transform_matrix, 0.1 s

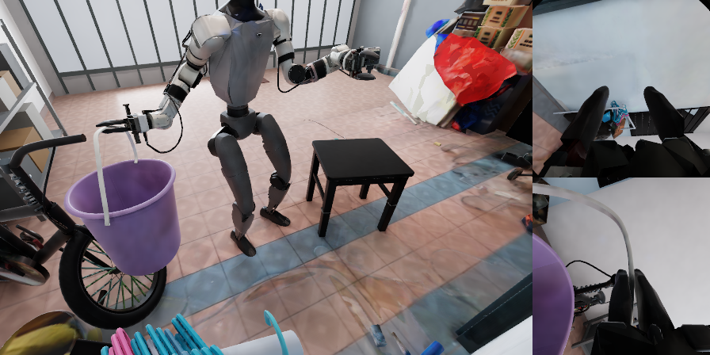R -147 -453 817, -10 -97 20, -31 23 92, 8. L 376 131 951, 86 -51 0, -8 -14 99, 50. Camera 618 -656 1147, -49 61 -62, 77 63 0
right matrix: 0.946 -0.307 -0.102 -0.147 -0.032 0.226 -0.974 -0.453 0.322 0.924 0.204 0.817; gripper: 0.008
left matrix: 0.508 -0.083 0.857 0.376 0.845 -0.144 -0.515 0.131 0.166 0.986 -0.003 0.951; gripper: 0.050

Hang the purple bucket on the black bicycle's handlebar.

right matrix: 0.955 -0.273 -0.114 -0.161 -0.048 0.237 -0.970 -0.455 0.292 0.932 0.213 0.827; gripper: 0.000
left matrix: 0.508 -0.084 0.857 0.376 0.845 -0.143 -0.515 0.131 0.166 0.986 -0.002 0.951
